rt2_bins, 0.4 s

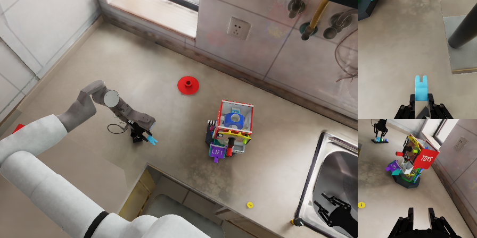R 381 -338 215, 40 87 -28, 86 -25 45, 26. L 339 305 71, -4 -53 -84, -100 7 1, 22. Camera 99 26 1024, 36 19 -91, 47 -88 0

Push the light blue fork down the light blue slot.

0 128 128 128 128 128 128 166 153 94 194 169 100 93 255
